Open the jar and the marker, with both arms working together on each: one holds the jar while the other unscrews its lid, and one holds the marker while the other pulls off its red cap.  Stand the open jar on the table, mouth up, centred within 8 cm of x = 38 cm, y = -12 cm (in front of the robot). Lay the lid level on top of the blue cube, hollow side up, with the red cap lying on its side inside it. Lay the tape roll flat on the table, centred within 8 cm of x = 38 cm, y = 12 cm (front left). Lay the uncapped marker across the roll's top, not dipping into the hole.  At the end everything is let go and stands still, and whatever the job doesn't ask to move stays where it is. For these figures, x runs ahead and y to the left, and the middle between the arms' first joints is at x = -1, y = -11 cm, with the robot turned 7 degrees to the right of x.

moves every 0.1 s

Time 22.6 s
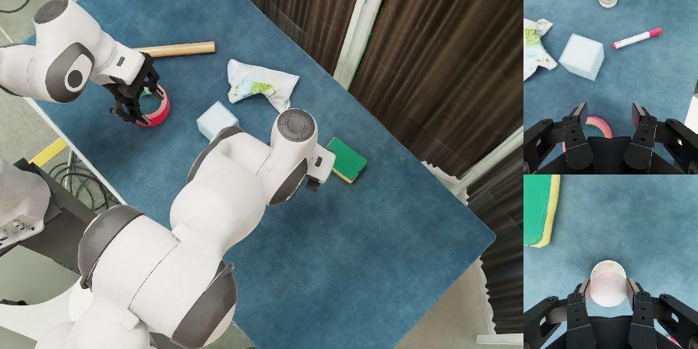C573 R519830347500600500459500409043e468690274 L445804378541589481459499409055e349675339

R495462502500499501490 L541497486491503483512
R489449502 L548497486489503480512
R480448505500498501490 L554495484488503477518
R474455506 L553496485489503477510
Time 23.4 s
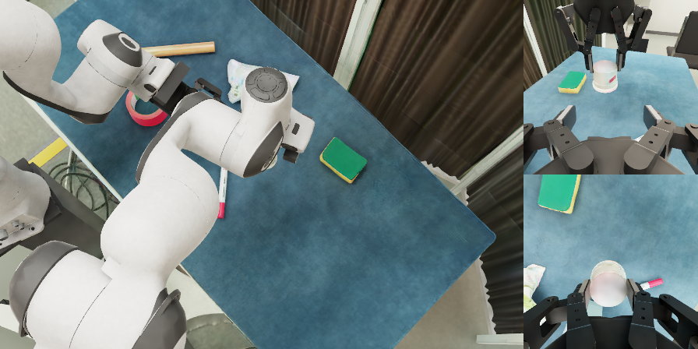C573 R504799353500600500462500407043e453680262 L484801363578541453449498414084e384678346

R484484503500499501490 L536508484491502483500
R488487502 L530510486493502485500
R494492500 L521507491495501489500
R497495499 L516506494497500492500e523515506
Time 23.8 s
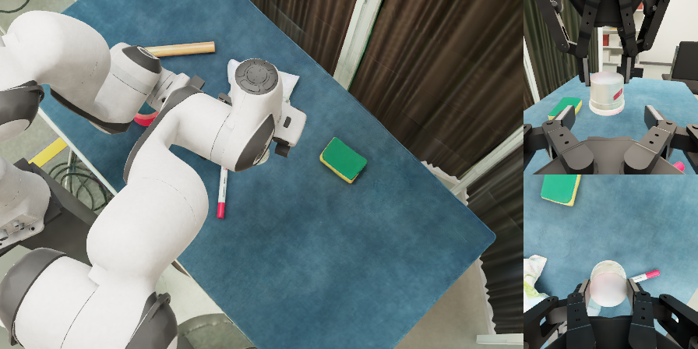C573 R501796354500600500463500407043e451679260 L495804357582520447446499416085e403686345

R498498499 L508504498499500496500e509507506
R498498499 L504502501
R498498499 L500502502
R498498499
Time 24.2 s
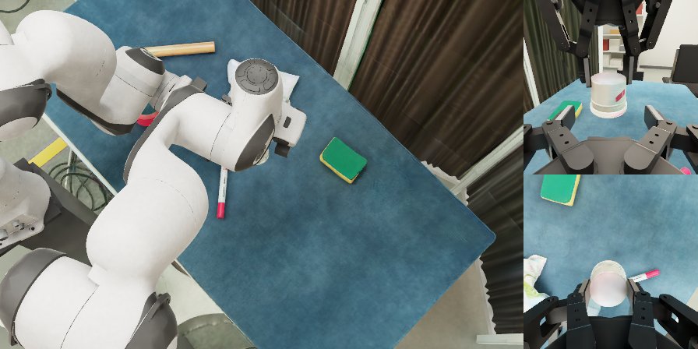C573 R501796354500600500463500407043e451679260 L496804357583518447446500416085e405688346

R499498499
R499498499
hold
hold
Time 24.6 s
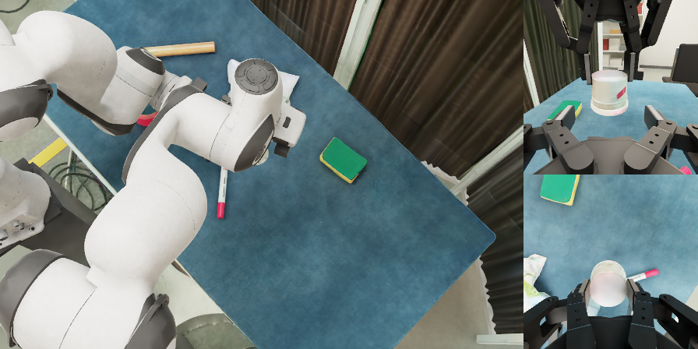C573 R500795354500600500463500407043e451679260 L496804357583518447446500416085e405688346

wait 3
L508499495500499500492
L514498491500499500492
L512500492500500500494
L510500495500500501494
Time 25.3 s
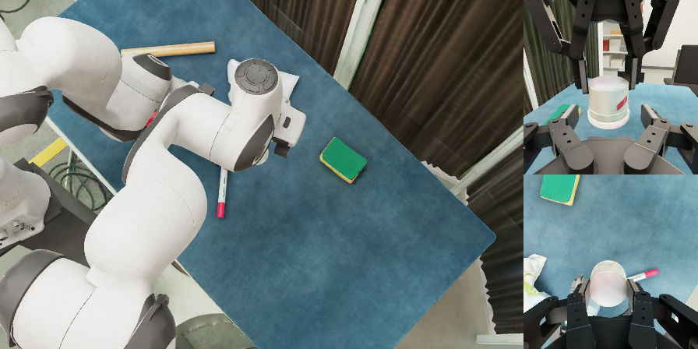C573 R500795354500600500463500407043e451679260 L500804354583518447446500416076e406688345

L508500497500499500494
L509498494500500500495
L505500496500500500460
L501501501500500501460
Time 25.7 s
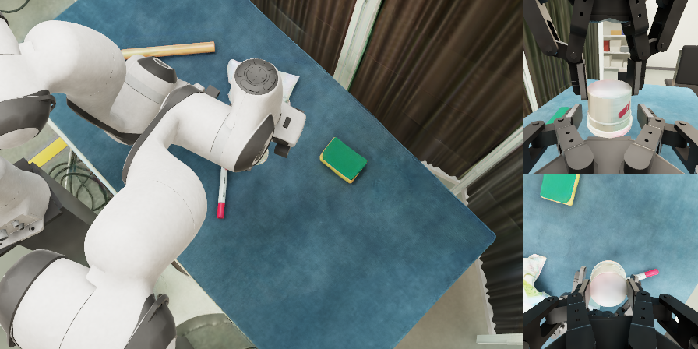C573 R500795354500600500463500407043e451679260 L503804352583517448447500415064e407689344

L499501502500500500460
L499500500500500500460
L499500501500500500460
L499500501500500500460
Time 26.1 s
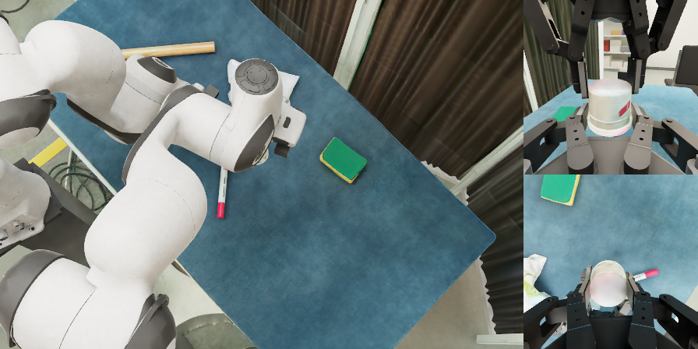C573 R500795354500600500463500407043e451679260 L503804352583517447447500415049e408689345

R500500500500496500490 L499500500500508500460
R500500500500492500490 L499500500500517500460
R501500501500489500490 L500500500500522500490
R501501501500489500490 L500501500500521500490
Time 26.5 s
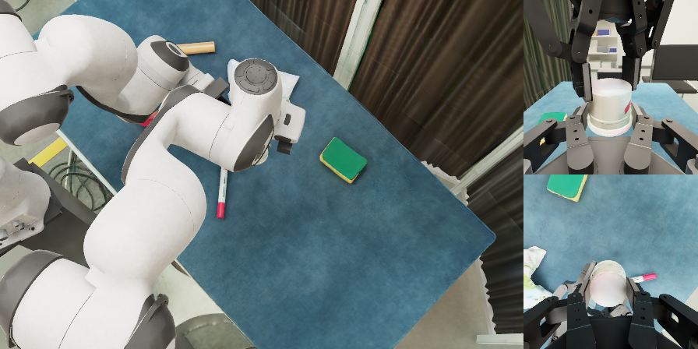C573 R500795354500600500475500403043e451679260 L502804352569517430429501430049e412693347

R501501500500490500490 L500501500500520501490
R500501500500491500490 L500501501500520501490
R500500501500490500490 L499501501500520500490
R500500501500490500490 L500501501500520500490
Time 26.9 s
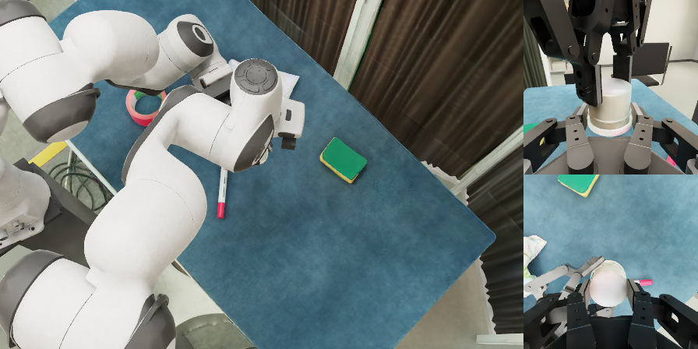C573 R500795354500600500489500401043e451679260 L501804351547517413412501453049e419701351

R501501500499490500490 L500501501500521501490
R501501500499490500490 L500501501500521501490
R501500500500490500490 L500501501500520500490e514524516
R500500501500490500490 L500501502500520500490e513525517
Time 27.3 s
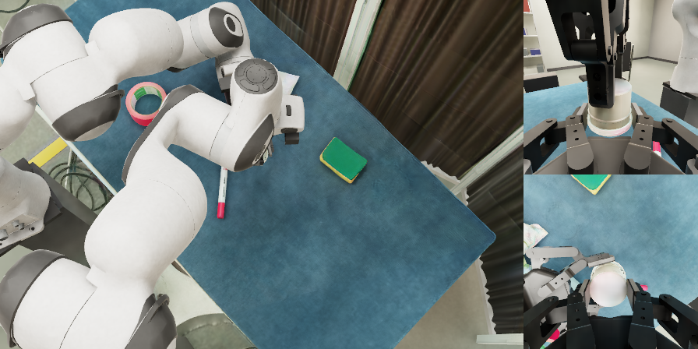C573 R500795354500600499504499400043e451679260 L501804351519518403402500480049e426711355

R500500501500490500490 L500501502500520500490
R501501500500490500490 L500500502499520500490
R501501500500495500490 L502503501500512500490
L502506502500504501490
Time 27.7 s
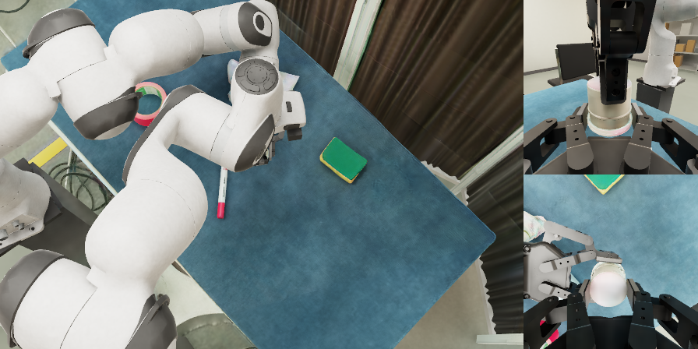C573 R500795354500600499515500401043e451679260 L501805351498517402400500502049e430720359

L501505502
L500503500
L501505498
L501505499
